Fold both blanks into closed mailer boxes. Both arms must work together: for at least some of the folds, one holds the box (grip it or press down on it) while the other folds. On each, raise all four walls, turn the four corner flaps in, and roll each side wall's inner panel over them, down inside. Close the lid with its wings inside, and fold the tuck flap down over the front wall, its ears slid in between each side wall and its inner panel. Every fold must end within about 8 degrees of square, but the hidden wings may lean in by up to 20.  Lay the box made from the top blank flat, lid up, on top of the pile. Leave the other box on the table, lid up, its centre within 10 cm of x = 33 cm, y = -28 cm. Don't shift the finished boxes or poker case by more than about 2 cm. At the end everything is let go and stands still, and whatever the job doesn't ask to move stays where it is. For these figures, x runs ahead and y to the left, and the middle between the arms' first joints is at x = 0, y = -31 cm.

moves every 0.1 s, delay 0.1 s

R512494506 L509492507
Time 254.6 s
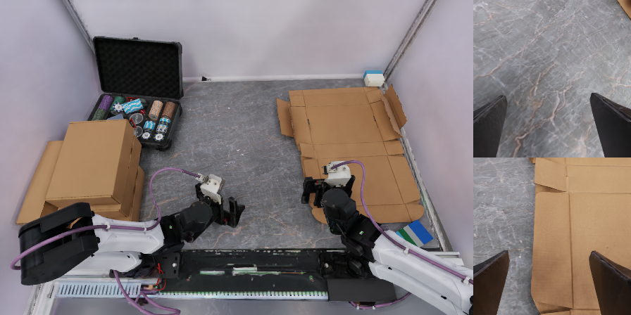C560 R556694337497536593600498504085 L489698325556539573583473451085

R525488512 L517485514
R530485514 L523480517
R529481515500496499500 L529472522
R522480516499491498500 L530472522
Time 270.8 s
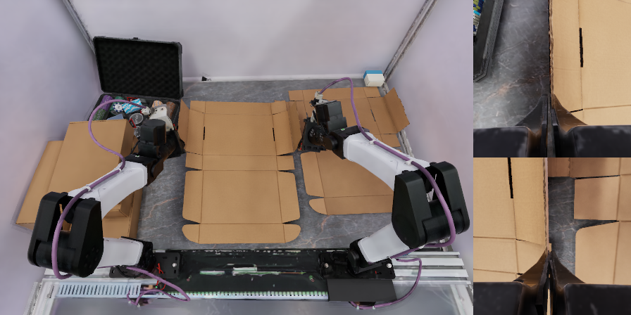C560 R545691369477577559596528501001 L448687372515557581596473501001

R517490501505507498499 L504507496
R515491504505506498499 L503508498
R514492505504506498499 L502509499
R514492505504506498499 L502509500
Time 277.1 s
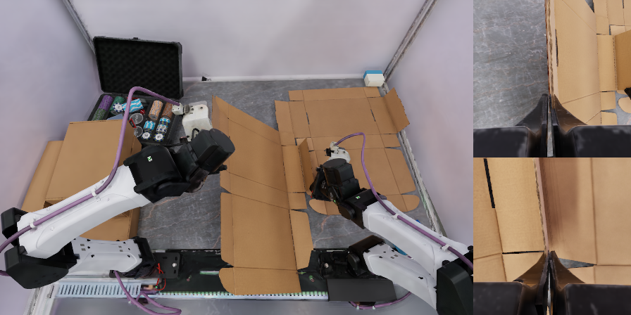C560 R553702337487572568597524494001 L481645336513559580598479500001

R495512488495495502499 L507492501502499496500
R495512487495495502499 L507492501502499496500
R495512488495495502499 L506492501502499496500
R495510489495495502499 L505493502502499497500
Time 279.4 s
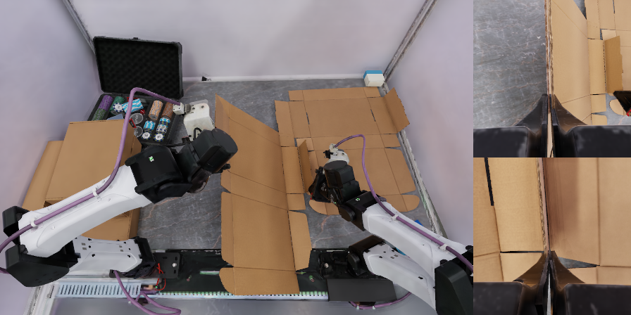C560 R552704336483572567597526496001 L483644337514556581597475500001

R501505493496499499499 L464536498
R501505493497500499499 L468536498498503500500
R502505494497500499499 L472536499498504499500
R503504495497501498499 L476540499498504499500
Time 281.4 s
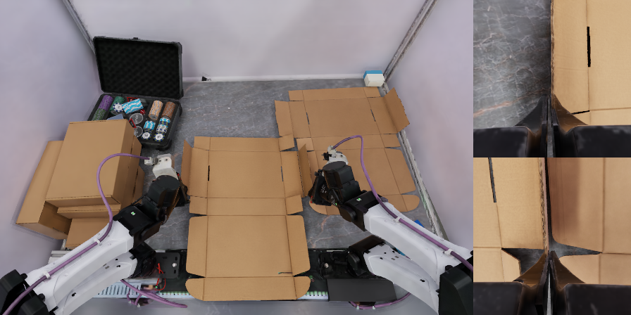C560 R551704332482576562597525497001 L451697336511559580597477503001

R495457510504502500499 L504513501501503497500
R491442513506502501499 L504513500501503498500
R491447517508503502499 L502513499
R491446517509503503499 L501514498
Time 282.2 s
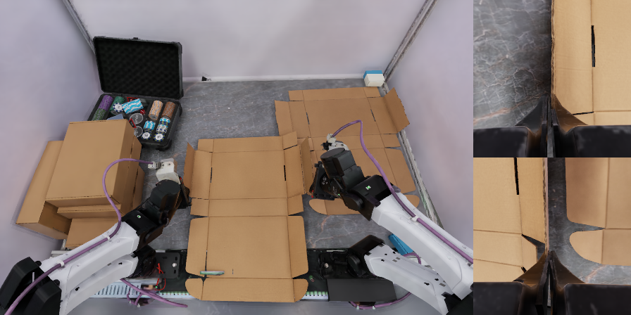C560 R548686330483580557597523498001 L452702337514556581597477500001

R482447519510504503499 L500511495498501498500
R476439519510504503499 L499512494497501498500
R480446520510504505499 L499512494497501498500
R480446520510505505499 L499512494497501498500
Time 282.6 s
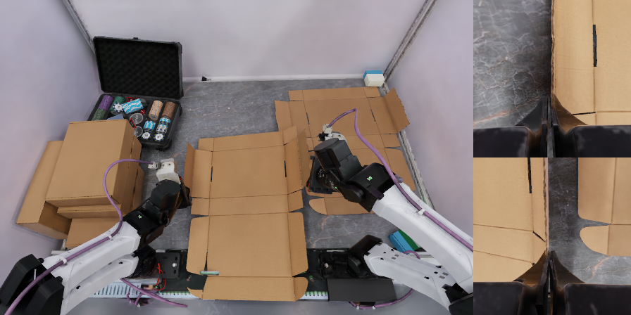C560 R543676330484581556598521499001 L452702337514556582597476500001

R480446519510505505499 L500512493497502499500
R475438519511505505499 L502509494497502499500
R479445520511505506499 L503505496498502499500
R476448519511506507499 L504504496498502499500
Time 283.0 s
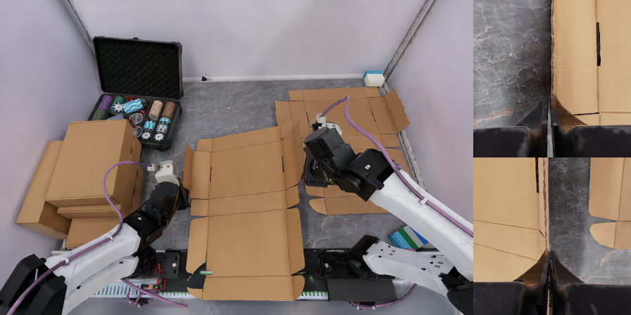C560 R538667330484582556598520499001 L451704337513556582597476501001

R472449520511506506499 L503504496498502499500
R464443521512506507499 L502504496
R469450521512506508499 L502504496
R470450521512506508499 L502503497
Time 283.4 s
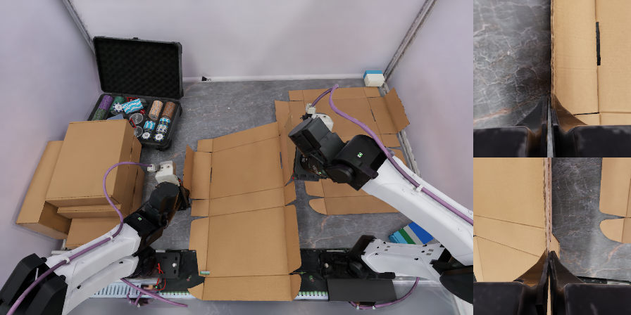C560 R530658330485582555598518500001 L451705336514556582597475501001

R470448521512506508499 L501502498
R461440522513506509499 L500502499
R468448522513506510499
R480460522513506509499
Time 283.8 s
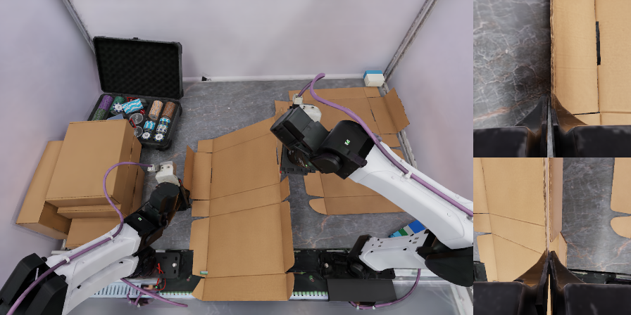C560 R521650330486583554598517500001 L451705336515557581597474500001

R491469521513507509499
R504481521513506509499 L499500499
R512491522513506510499
R522501522514506510499
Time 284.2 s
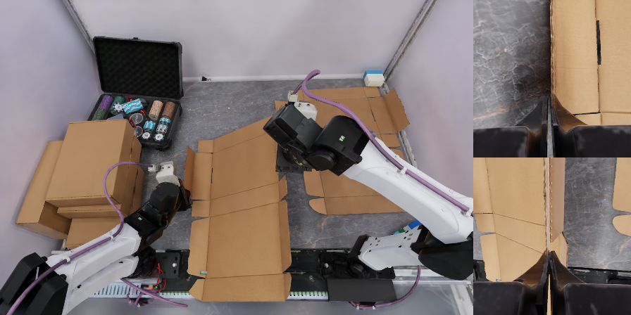C560 R524652330488583554599515499001 L452705336516557581597474500001

R514492522514505512499
R510490523515503513499 L498498501
R507492525515502514499 L498498501
R515501525514502513499 L498498501
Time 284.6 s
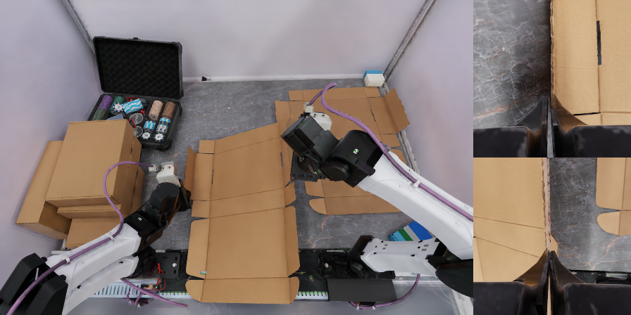C560 R532658328490584554599514496001 L452705336516557580597474499001

R508493525515502512499 L497498501
R504494526515501512499 L498498502
R501499527516500512499 L498497503
R505510527515501511499 L498498503
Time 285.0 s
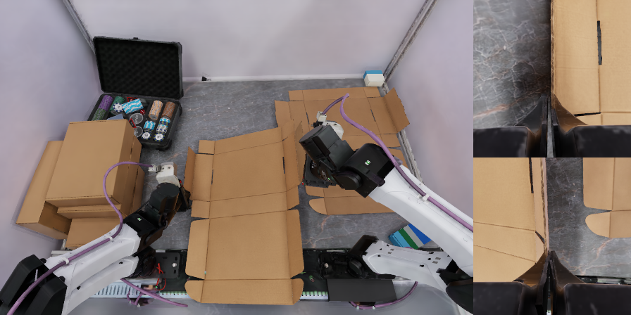C560 R540666328490584554599516495001 L452706335516558580597474499001

R501500526515501510499 L498498503
R501499527515500510499 L499498503
R502501527516500510499 L500497502
R508510527515500509499 L500498502
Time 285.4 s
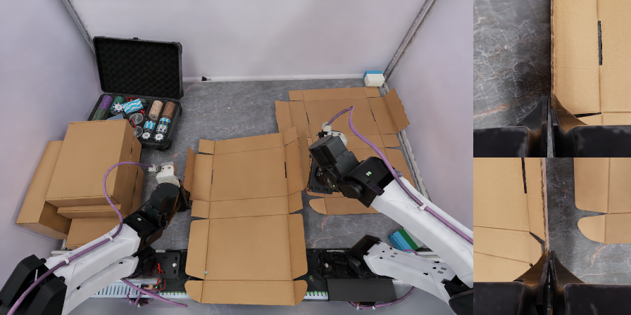C560 R546678328488584553598518495001 L452706335516558580597475499001

R504501526515500508499 L500497502
R500502525515500508499 L499496500
R498506523515500507499 L500495498
R499513521515500507499 L500494496
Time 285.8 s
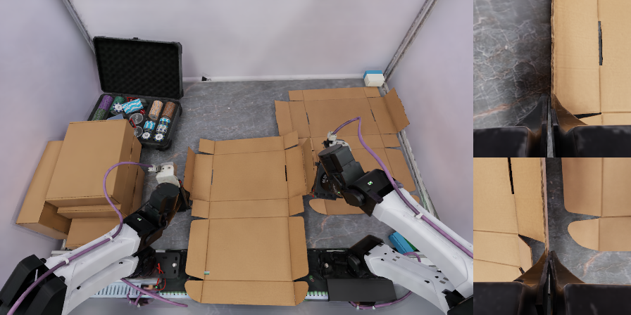C560 R550687327487583553598519494001 L451706335516558580597475499001

R500515520515500506499 L499493494
R501516521516500506499 L499492494
R501515522516500506499 L498493494
R499502525516501505499 L498494496
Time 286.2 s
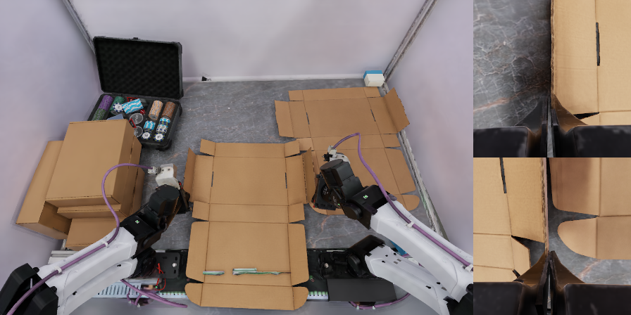C560 R552701324485583553598521494001 L452704333517557580597475498001

R495493521516501505499 L498495491
R494487517516501504499 L497495487
R495490512515501504499 L498497483
R496491510513502503499 L497500482498498500500
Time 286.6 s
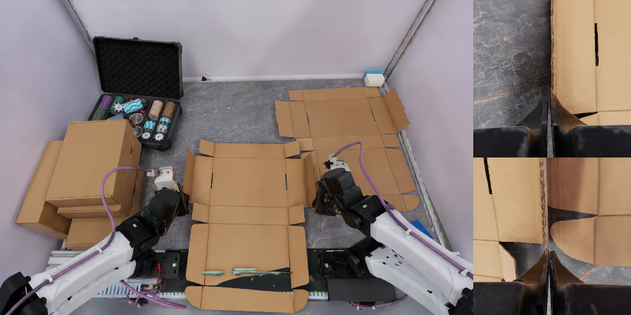C560 R553704323483581556597523496001 L452702331516555582597475498001

R496493508511503503499 L497505483496498500500
R496494508509503503499 L497506484495498500500
R497494508508504503499 L498506485495499500500
R498495508507504503499 L499505488496499500500
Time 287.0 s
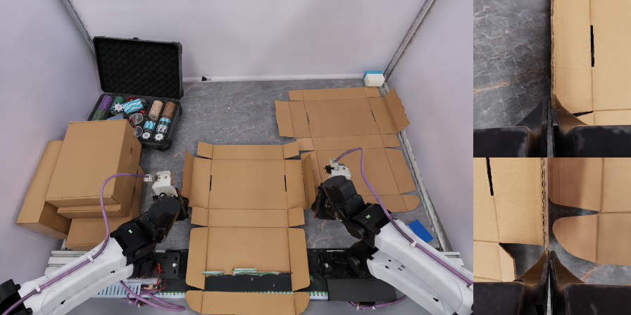C560 R552704321482577561597524499001 L451702327515554583597475499001

R498498509506504503499 L500507491496500500500
R498501509505503503499 L500509493496500500500
R498502509505503502499 L501511494496501499500
R498502509504503502499 L501510495497501499500
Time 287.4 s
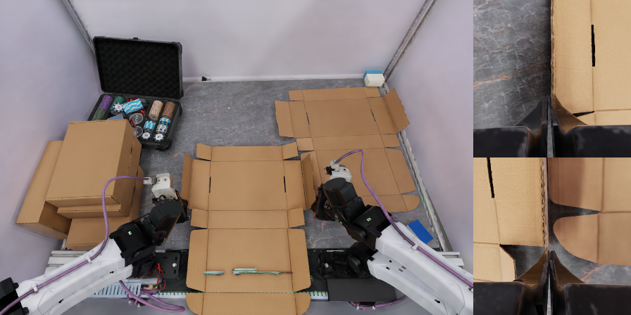C560 R552704321482576562597524499001 L451702326514554583597475500001

R499502509504503502499 L501509495497501499500
R499502508504503502499 L502508495497501499500
R499502508503503502499 L502507496
R499502507503503502499 L502507496
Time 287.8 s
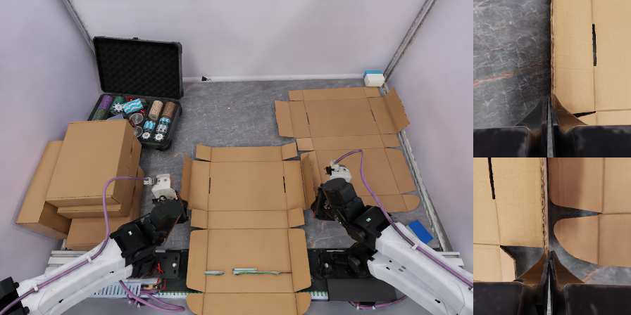C560 R552704321482576563597524499001 L451703326513555582597476501001

R499502507503503502499 L502506496
R499502507503503502499 L502506496
R499502507503503502499 L502505497
R499502507503503502499 L503503497
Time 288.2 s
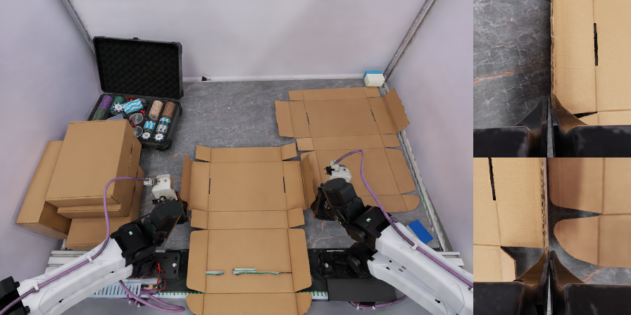C560 R552704322482575563597524499001 L450704326513556582597475501001

R499502507503503502499 L503502498
R499502506503503502499 L503501498
R499502506503503502499 L503501498
R499502506503503502499 L503500498
R499502506502503502499 L503500499
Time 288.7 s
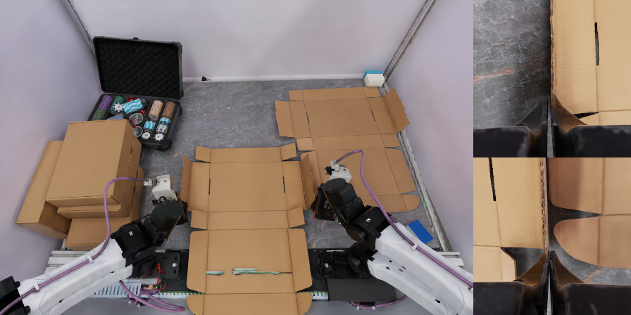C560 R552704322482575563597524499001 L450704325513556582597475502001

R499502506502502502499 L502500499
R499502506502502502499 L502500499
R499502506502502502499 L502500499
R499502506503503502499 L502500499
R500502506503503502499 L502500499
R500502506502503502499 L502500499
R499502506502502502499 L502500500
R499502506502502502499
R499502506502502502499
R499502506502503502499
R500502506502503502499
R500502506502503501533 L502499500500501499534
R499502506502502502533 L502499500500501499534
R499500507503502502528 L500499501501500500528
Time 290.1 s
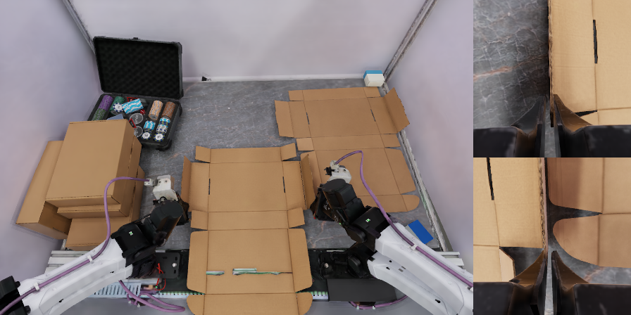C560 R553706320483578561597523498018 L452705325516557580597474500019

R492485518509502505500 L495498503502498502500
R491482520510502506500 L494498503502497502500
R491483520510502506500 L493499503502497502500
R491484519509502505500 L493499503502497502500
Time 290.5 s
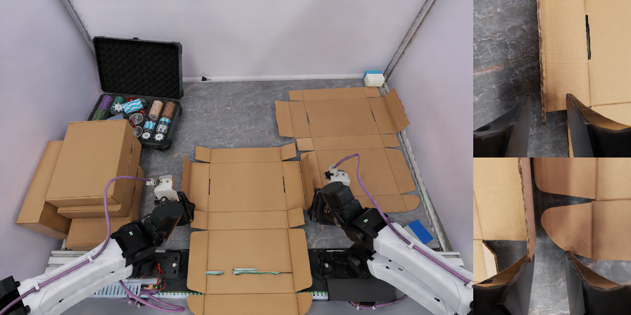C560 R554708319484580559598521497033 L453705324518558580596473498034

R495471517503501505500 L491485503497498502500
R500459514496499503500 L489472503491500503500
R503447511491497503500 L488458503486503502500
R505449502485493501500 L493448501484507501500
